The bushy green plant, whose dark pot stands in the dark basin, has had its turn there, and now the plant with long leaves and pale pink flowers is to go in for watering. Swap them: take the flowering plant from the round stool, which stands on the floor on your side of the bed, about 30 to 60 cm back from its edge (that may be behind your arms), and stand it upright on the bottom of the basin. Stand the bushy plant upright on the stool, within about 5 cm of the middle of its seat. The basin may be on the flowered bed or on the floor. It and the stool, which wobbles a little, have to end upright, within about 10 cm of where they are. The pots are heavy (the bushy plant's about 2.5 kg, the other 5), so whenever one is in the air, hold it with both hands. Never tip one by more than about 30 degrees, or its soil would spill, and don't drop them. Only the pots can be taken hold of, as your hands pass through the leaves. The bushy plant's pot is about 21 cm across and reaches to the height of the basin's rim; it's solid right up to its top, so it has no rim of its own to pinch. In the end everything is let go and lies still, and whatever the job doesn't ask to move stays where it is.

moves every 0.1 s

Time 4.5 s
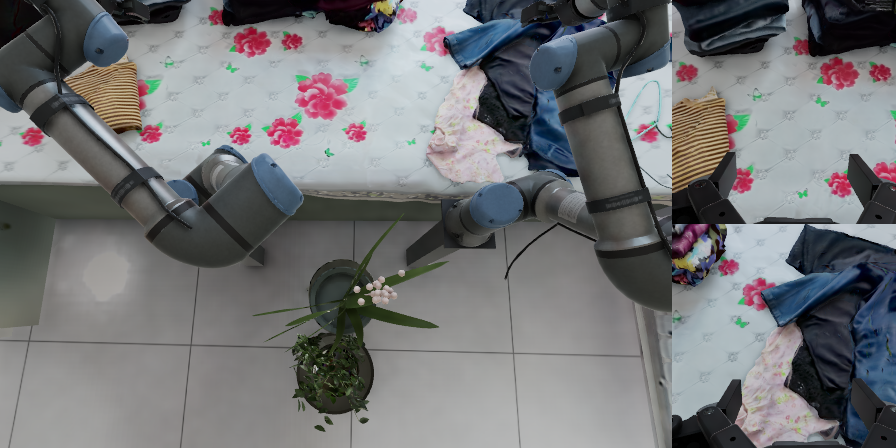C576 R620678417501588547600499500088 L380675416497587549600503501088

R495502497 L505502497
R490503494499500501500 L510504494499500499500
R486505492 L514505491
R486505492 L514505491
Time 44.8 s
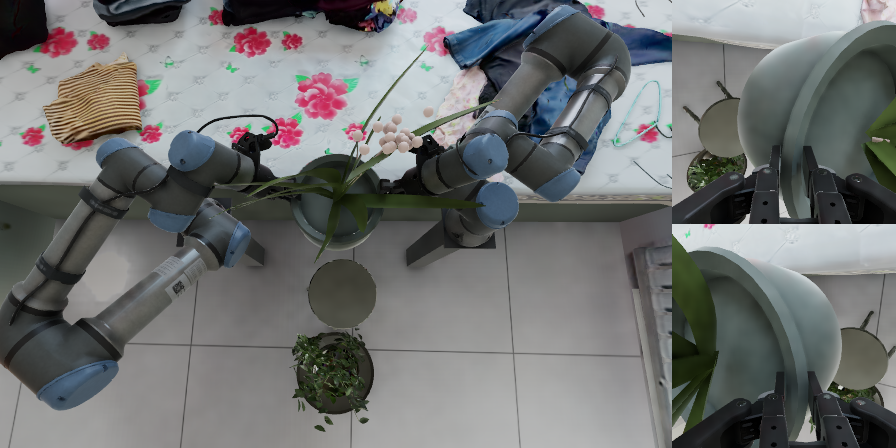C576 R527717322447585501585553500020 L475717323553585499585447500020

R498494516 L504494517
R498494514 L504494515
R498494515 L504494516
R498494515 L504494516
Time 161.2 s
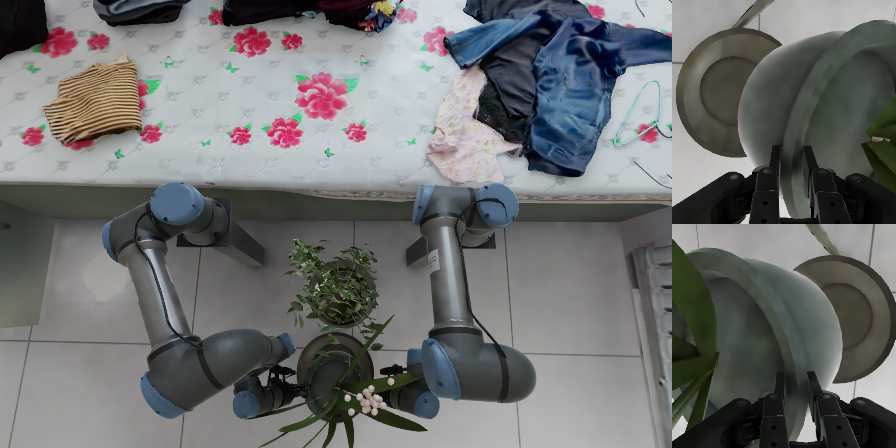C576 R527859185447585500585553501020 L476859185553584501584447499020

R495514497 L506511496
R495514497 L506512496
R495513497 L506511496
R495513497 L506511496
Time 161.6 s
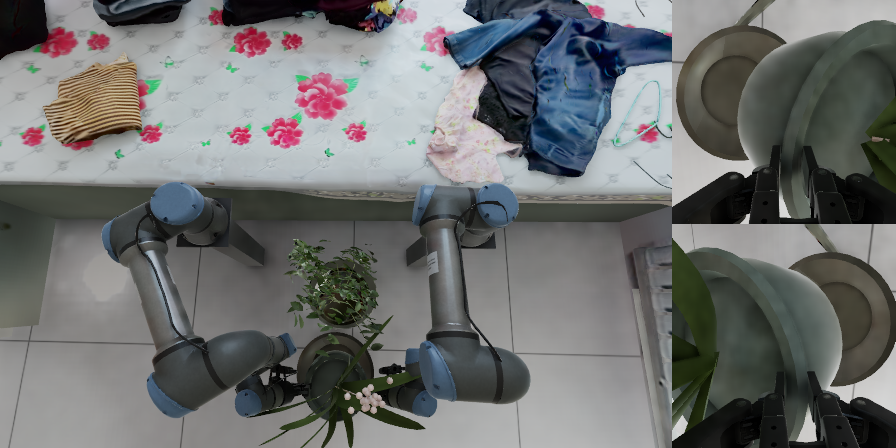C576 R527865184447585500585553501020 L475865185553585501585447499020

R495513498 L507511496
R495510498 L507508496
R495510498 L507508496
R495510498 L506508497
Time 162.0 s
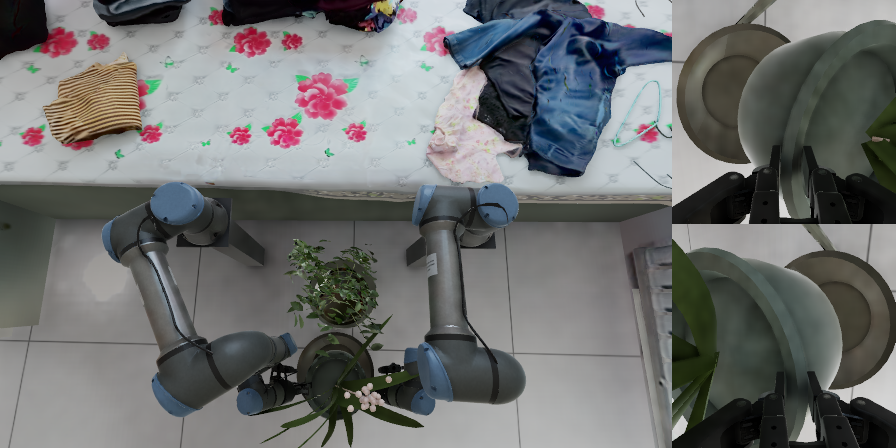C576 R527870184447585500585553501020 L475870185553585501585447499020

R495512498 L507510497
R495511498 L507509497
R495510498 L507508497
R495509498 L507507497
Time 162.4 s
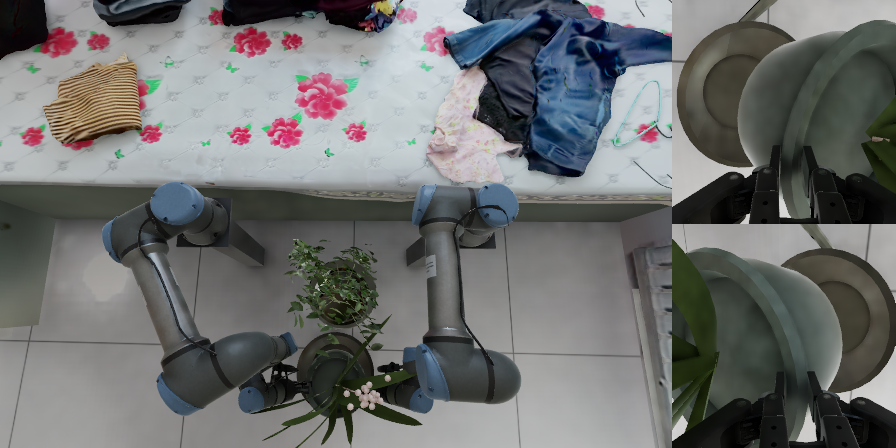C576 R527875184447585500585553501020 L475875185553585501585447499020

R495507498 L507505497
R495506498 L507504497
R495505498 L507503496
R495505498 L507502496
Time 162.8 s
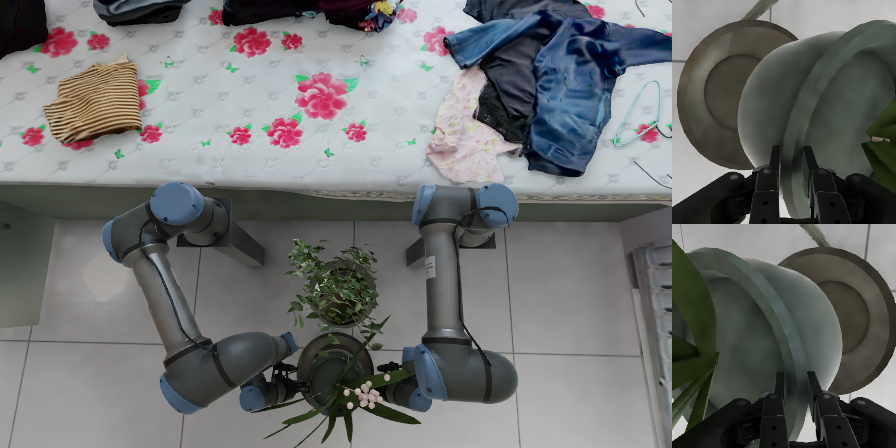C576 R527878184447585500585553501020 L475878185553585501585447499020

R495504498 L507501496
R495502498 L507500497
R495501498 L507500497
R495501498 L507499497
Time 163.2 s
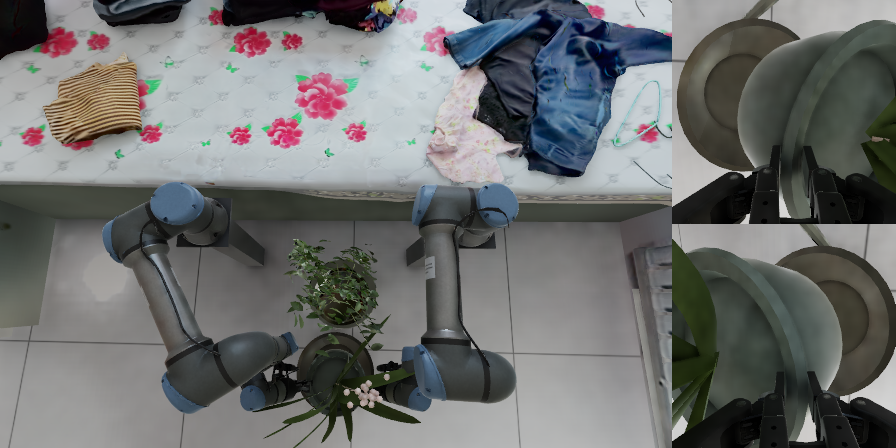C576 R527880184447585500585553501020 L476880185553584501584447499020

R495501498 L507499497
R495501498 L507499497
R495501498 L507499497
R495500498 L507498497
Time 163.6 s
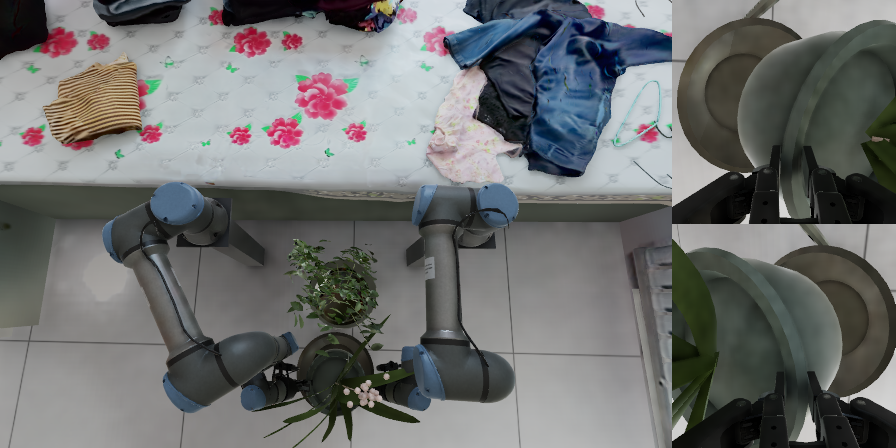C576 R527882184447585500585553501020 L475882185553584501584447499020

R495500498 L507498497
R495498498 L507497496
R495499498 L507497496
R495498498 L507496497
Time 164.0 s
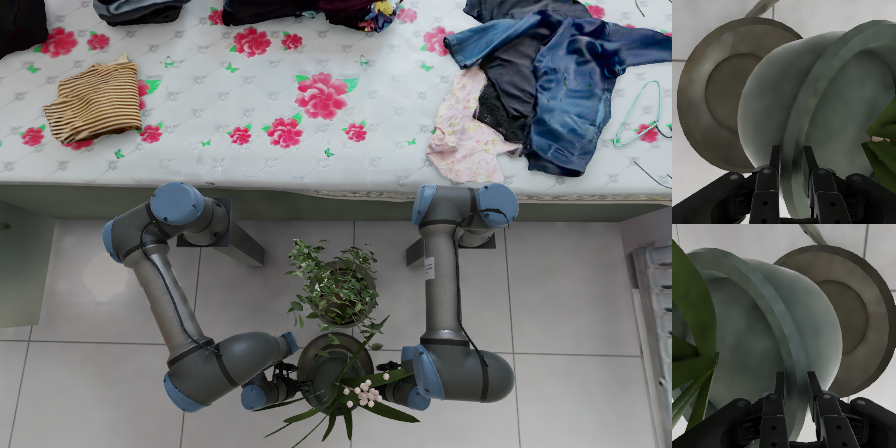C576 R528882184447585500585553501020 L476883185554584501584446499020

R495499498 L506497497
R495500498 L506497497
R495500498 L507498497
R495500498 L507498497
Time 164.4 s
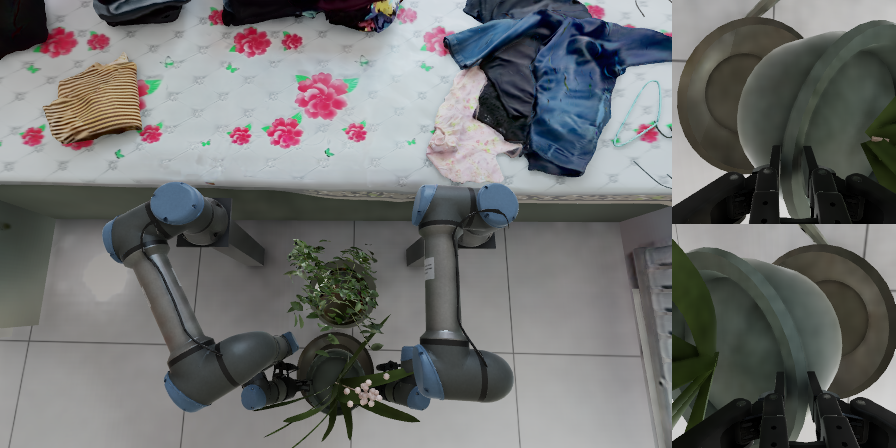C576 R527883184447585500585553501020 L476883185553584501584447499020

R495498498 L507497497
R495498498 L507497497
R495498498 L507497497
R495499498 L507497497
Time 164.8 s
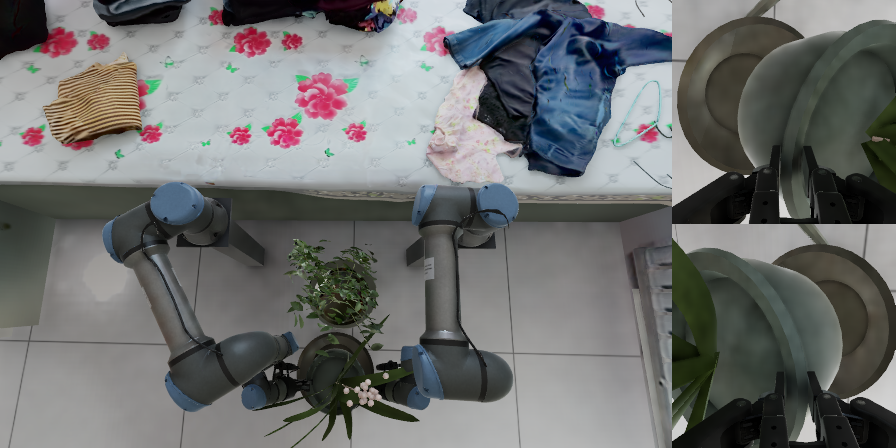C576 R527884184447585500585553501020 L476884185554584501584446499020

R495498498 L507496497
R495497498 L507495497
R495497498 L507495496
R495497498 L507495496
R495497498 L507495496
R495497498 L506495497
R495497498 L506495497
R495497498 L506495497
R495496498 L507495497
R495496498 L507494497
R495496498 L506494497
R495496498 L506495497
R495496498 L506495497
R495498498 L507496497
R495499498 L507497497
R495501498 L506499497
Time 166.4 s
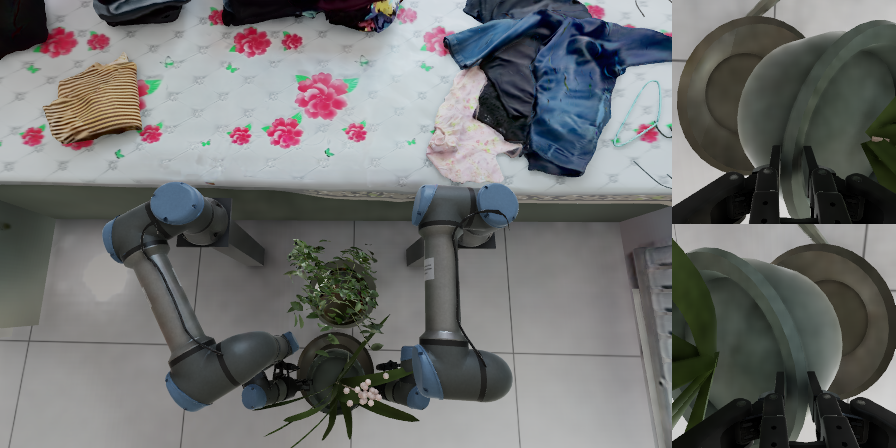C576 R527885184447585500585553501020 L476885185554584501584446499020

R495502498 L506500497
R495504498 L506502497
R495506498 L507504497
R495508498 L507506496
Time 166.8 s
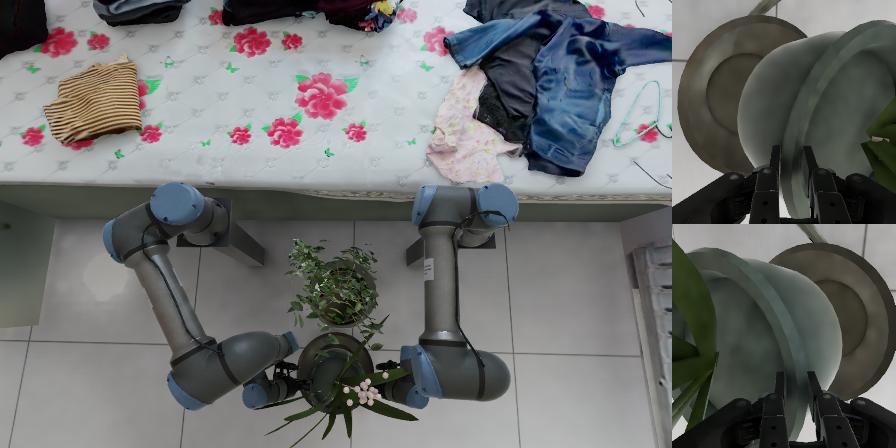C576 R527888184447585500585553501020 L475888185554584501584447499020

R495509498 L507508496
R495511498 L506509496
R495512498 L506510497
R495512498 L506510497
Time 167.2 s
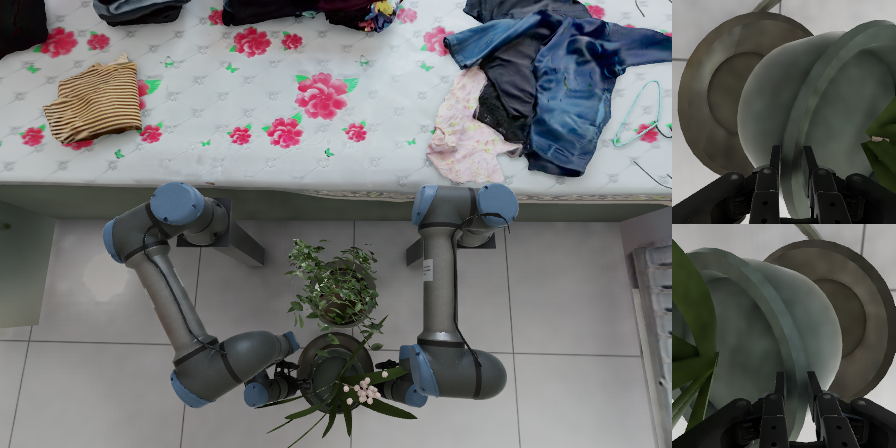C576 R527893184447585500585553501020 L476893185554584500584446499020

R495512498 L506511497
R495512498 L506511497
R495513498 L506511497
R495512498 L506510497
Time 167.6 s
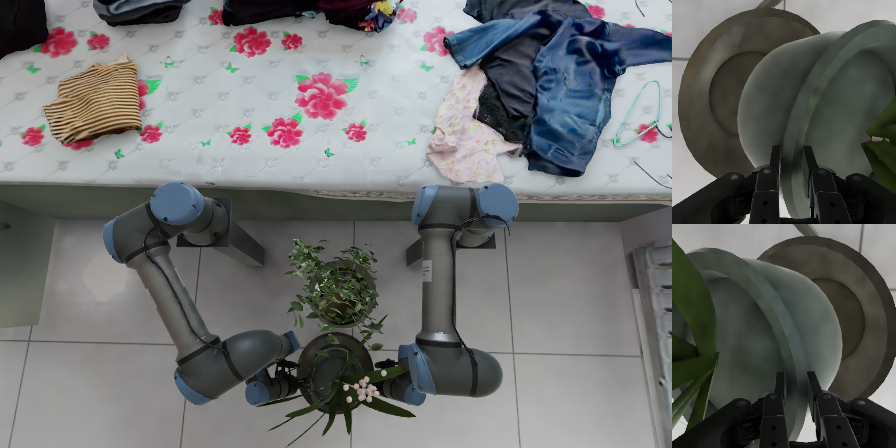C576 R527898184447585500585553501020 L475898185554584500584446499020

R495513498 L507511497
R495512498 L507511497
R495513498 L507511497
R495512499 L507510497
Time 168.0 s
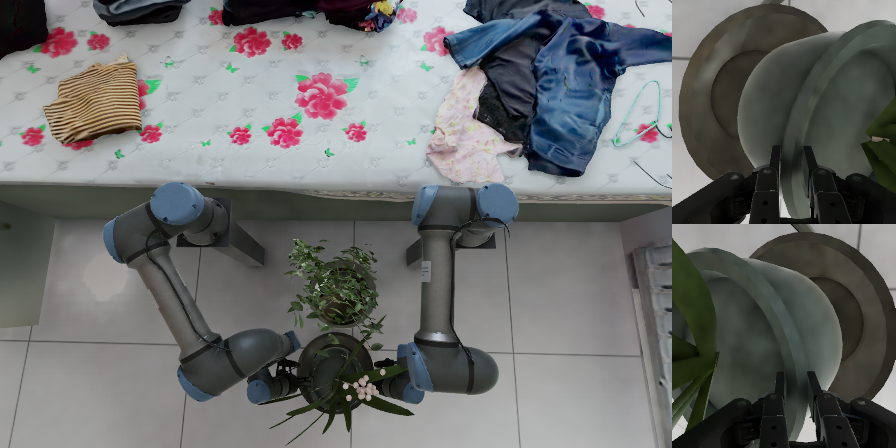C576 R527904184447585500585553501020 L475904184554584500584446499020

R495513499 L506511497
R496512499 L507511497
R495513498 L507511497
R495512498 L507510497
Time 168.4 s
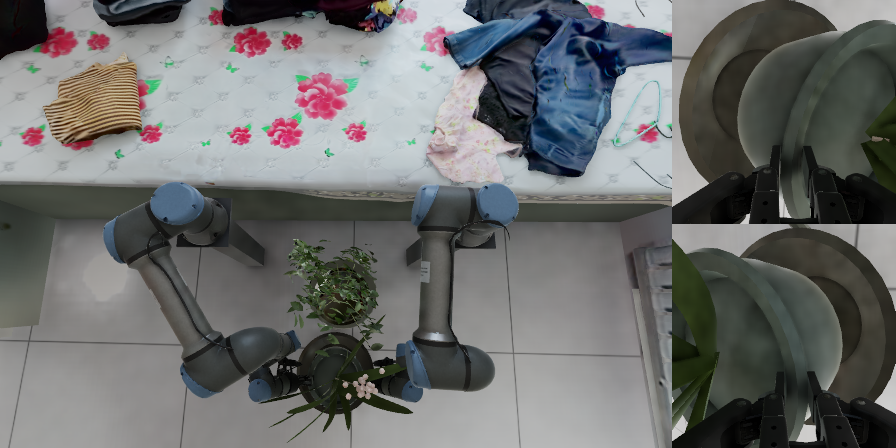C576 R528910184447585500585553501020 L476910185554584500584446499020

R495513498 L506510497
R495512499 L506510497
R495512498 L506510497
R495507499 L506505497
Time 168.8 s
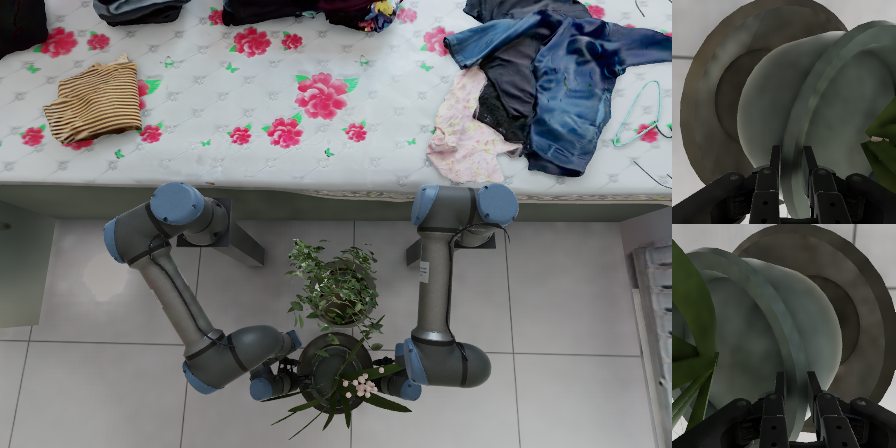C576 R527915184447585500585553501020 L476915185554584500584446499020

R495506498 L506505497
R496506499 L507504496
R496507498 L507506496
R495506498 L506504496
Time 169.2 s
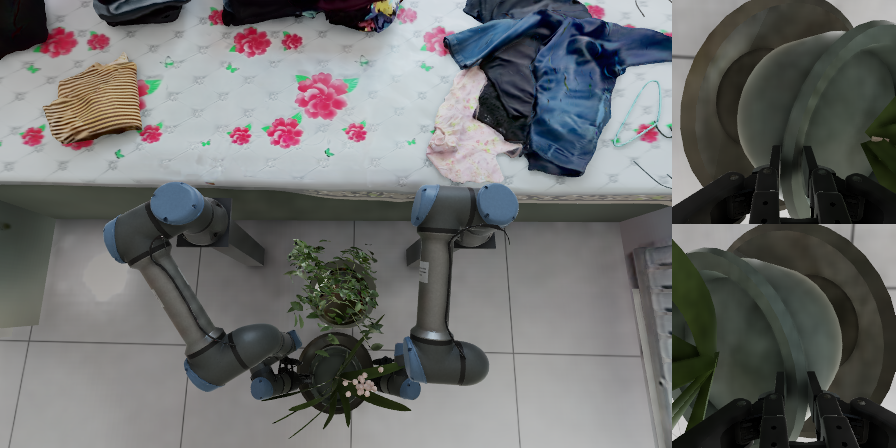C576 R528918184447585500585553501020 L476918184554584500584446499020

R495506498 L506504497
R495505498 L506503497
R495504498 L506502497
R495503498 L506502497
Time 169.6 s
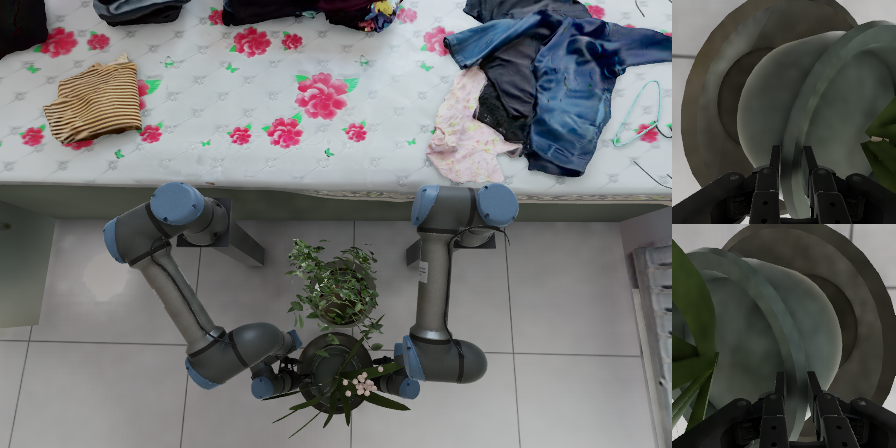C576 R528921184447585500585553501020 L476921185554584500584446499020

R495503498 L506502497
R495502499 L506501497
R495502498 L506500497
R495501498 L506499497
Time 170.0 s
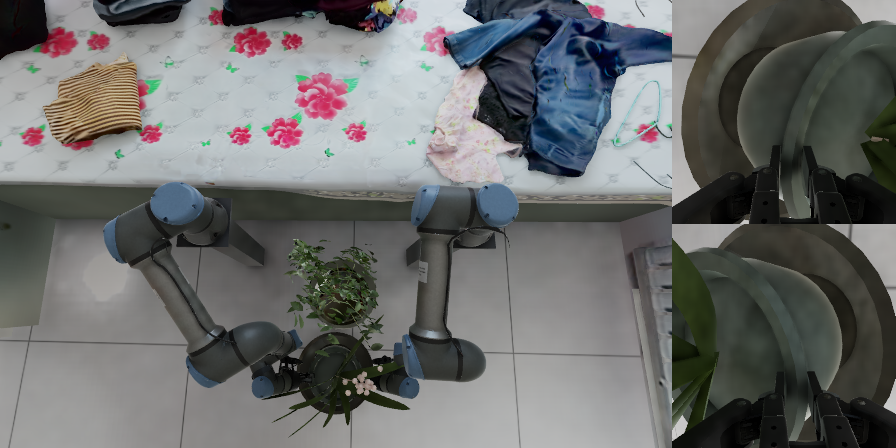C576 R527923184447585500585553501020 L476923185554584500584446499020

R495501498 L506499496
R496500498 L506499496
R496500498 L507499496
R496500498 L507498496
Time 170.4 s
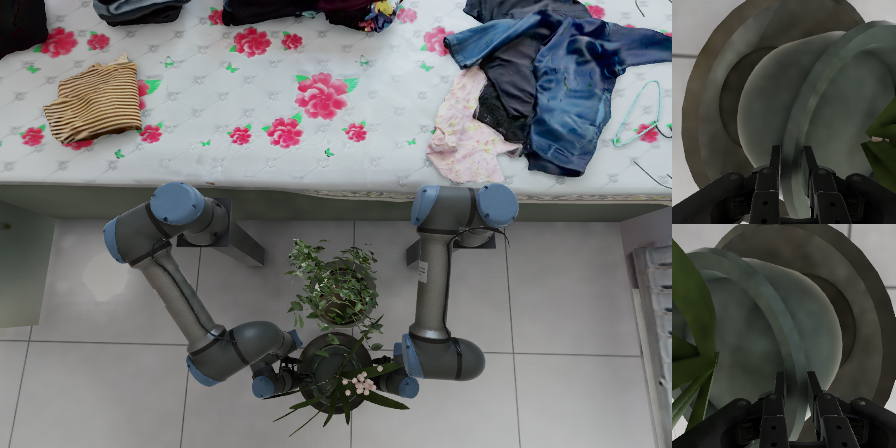C576 R528924184447585500585553501020 L476924184554584500584446499020

R495500498 L506498497
R495500499 L506498497
R495499498 L506497496
R495499498 L506498496
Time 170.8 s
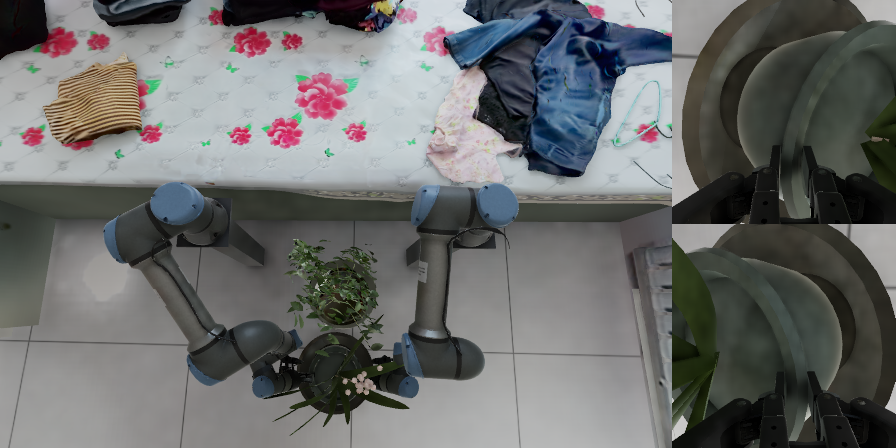C576 R527925184447585500585553501020 L476925185554584501584446499020

R495500498 L506498496
R495500498 L507498496
R495499498 L507497496
R496499498 L507497496
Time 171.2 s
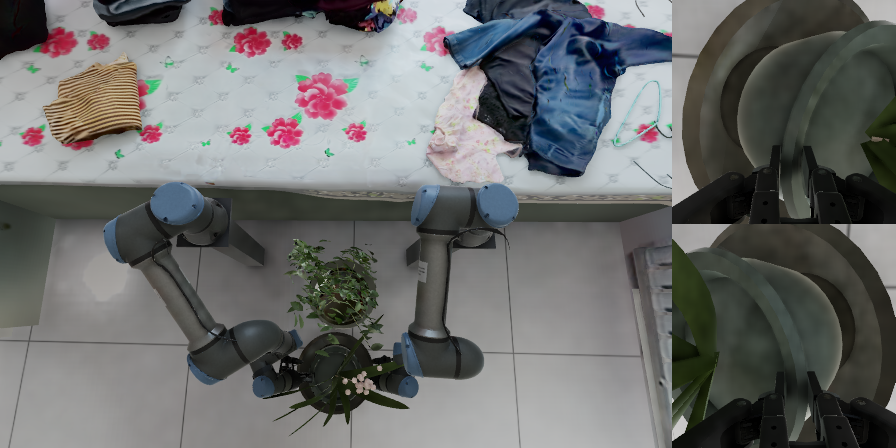C576 R528926184447585500585553501020 L476926184554584501584446499020

R496499498 L507497496
R495499498 L506496496
R495498498 L506496496
R495497498 L506495497
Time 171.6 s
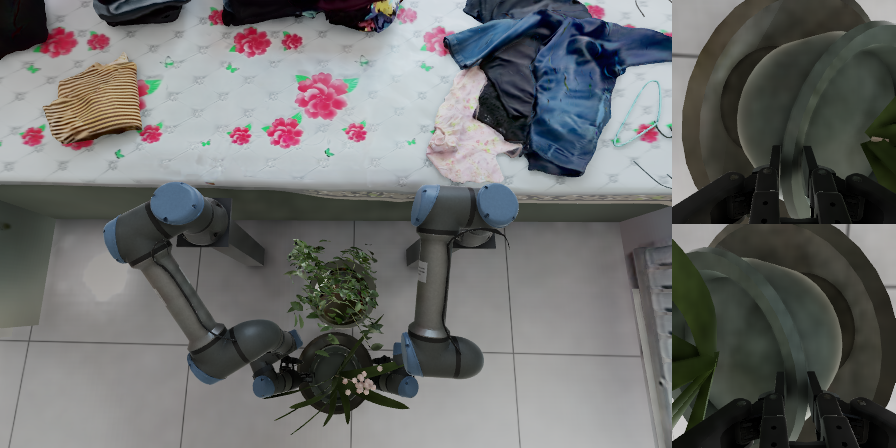C576 R528926184447585500585553501020 L476926184554584501584446499020

R495497498500501502530 L506495497499500499531
R495497498500501502530 L506495497499500499531
R496497498499501502530 L506495496499500499531
R499499500499500500522 L504497497499500500523
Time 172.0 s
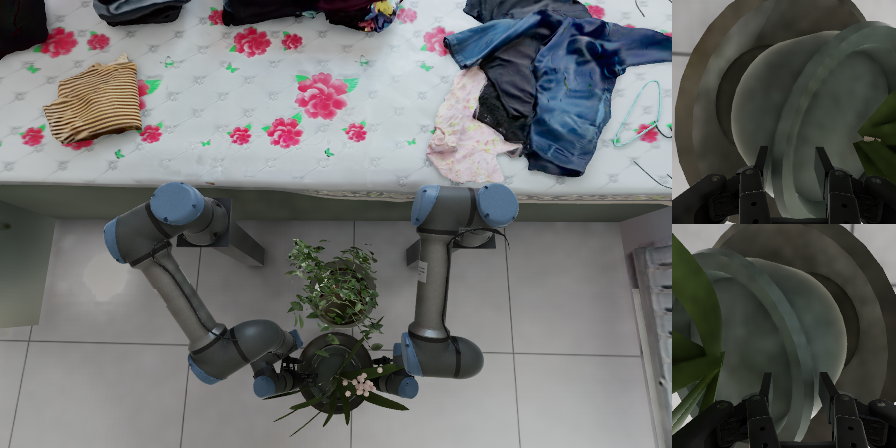C576 R527926183446584500584554500045 L477925184554584500584446499045

R499499500500500500509 L501499498499500500511
hold
hold
R500499498
